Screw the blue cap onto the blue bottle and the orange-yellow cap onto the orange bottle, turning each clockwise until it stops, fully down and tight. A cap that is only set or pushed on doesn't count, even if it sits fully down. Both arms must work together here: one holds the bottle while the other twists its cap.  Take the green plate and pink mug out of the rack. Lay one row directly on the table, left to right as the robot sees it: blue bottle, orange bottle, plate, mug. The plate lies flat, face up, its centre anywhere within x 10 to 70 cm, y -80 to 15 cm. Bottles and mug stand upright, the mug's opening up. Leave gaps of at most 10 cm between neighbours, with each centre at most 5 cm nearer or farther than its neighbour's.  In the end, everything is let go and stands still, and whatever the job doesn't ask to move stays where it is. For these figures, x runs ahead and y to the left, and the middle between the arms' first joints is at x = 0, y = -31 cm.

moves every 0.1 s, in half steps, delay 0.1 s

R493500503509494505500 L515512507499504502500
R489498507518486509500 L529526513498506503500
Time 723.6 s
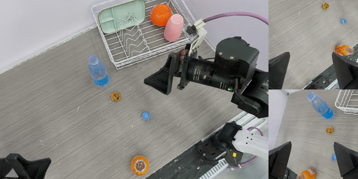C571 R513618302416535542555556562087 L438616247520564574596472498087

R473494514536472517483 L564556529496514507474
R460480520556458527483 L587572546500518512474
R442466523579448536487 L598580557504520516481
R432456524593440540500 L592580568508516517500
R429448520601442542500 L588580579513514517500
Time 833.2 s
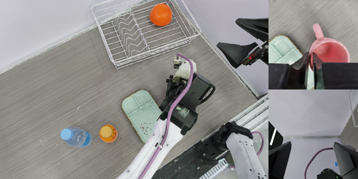C571 R560598323433498574496600498088 L534661303507575566599501489007

L500520500
L502512504
L502506504
hold
hold
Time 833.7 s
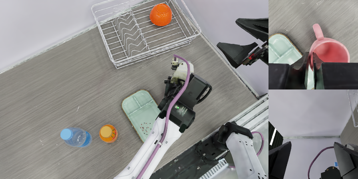C571 R560598323433498574496600498088 L534664303508576564599499489007

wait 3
L501502498
L501504498
L501504498500500500523
L501504498500500500523
L499504497500500500521
L495510492
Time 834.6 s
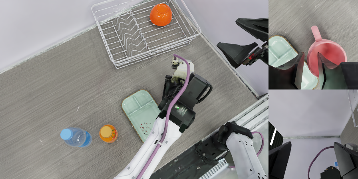C571 R560598323433498574496600498088 L535663304509574566599497489029

L493512489494502506500
L491514488492502505500
L491514488492502505500
L491506488494502506500
L491496488497500505500
L493472489501500505500
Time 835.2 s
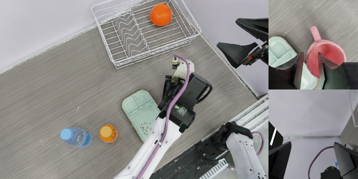C571 R560598323433498574496600498088 L535663304509575565599498489029

L492450490505500503500
L484432476510500503540
L476414467513500501540
L459400440519500500540
L448384428524498496520
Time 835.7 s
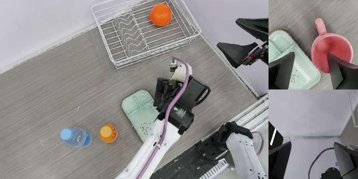C571 R560598323433498574496600498088 L530662298506578563599501490071

L448384424527500493516
L454390425527500493506
L469414446525500494500
L479436466521500496500
L491454488517500499500
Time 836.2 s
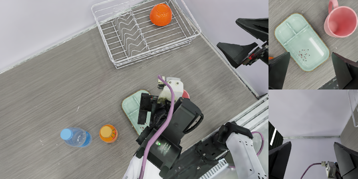C571 R560598323433498574496600498088 L520648283508572569599499490086

L497468498512500500500
L500472504512500500500
L502470504512500500500
L502470504512500500500
L502470504512500500500
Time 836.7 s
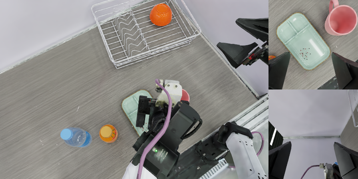C571 R560598323433498574496600498088 L520648282507571570600499490086

L502470504510500499500
L501474503508500498500
L498484503
L499494502
hold
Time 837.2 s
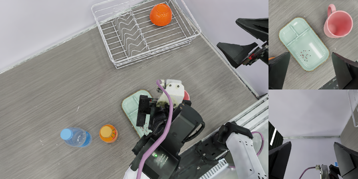C571 R560598323433498574496600498088 L520643283508567574599499490086

L500508500
L500508500
L500508500
L500508500
L500506500
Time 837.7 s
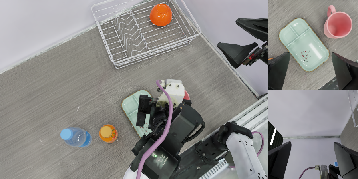C571 R560598323433498574496600498088 L520643283508567574599499490086

L500506500
L501506498
L501506498
L501506498
L500506500
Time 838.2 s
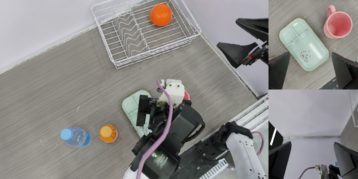C571 R560598323433498574496600498088 L520643283508567574599499490086

L500506500
L501506498
L501506498
L501504498
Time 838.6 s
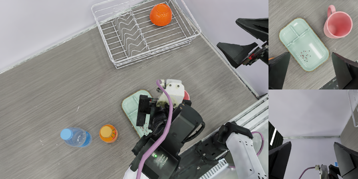C571 R560598323433498574496600498088 L520643283508567574599499490086

hold
hold
hold
hold
hold
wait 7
done
